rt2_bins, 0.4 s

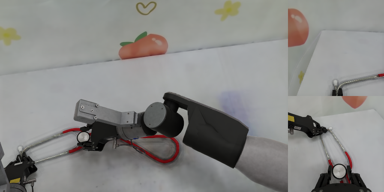R 427 195 61, 19 76 -62, 97 -25 -1, 35. L 412 376 13, 78 9 -61, 12 -99 0, 7. Camera 131 82 827, 45 -7 -89, -16 -99 0

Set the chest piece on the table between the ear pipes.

0 125 134 128 128 127 133 255 128 128 128 128 128 128 255
